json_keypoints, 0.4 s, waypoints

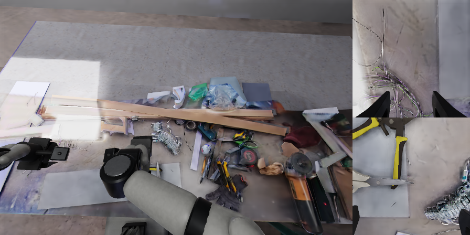R 296 -177 160, -2 1 -100, 100 -1 -2, 89. L 318 171 137, 0 0 -100, -100 6 0, 39. Camera 235 -278 691, 39 -4 -92, -4 -100 3
{"right": {"points": [297.7, -177.9, 279.6, 241.3, -176.4, 160.5, 350.2, -177.4, 158.7]}, "left": {"points": [317.8, 171.5, 256.9, 288.5, 172.8, 136.9, 347.4, 169.0, 137.0]}}

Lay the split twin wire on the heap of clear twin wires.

{"right": {"points": [297.7, -177.9, 279.6, 241.4, -176.4, 160.5, 350.1, -177.4, 158.7]}, "left": {"points": [372.7, 165.3, 172.9, 349.9, 170.5, 52.8, 396.1, 161.8, 52.9]}}
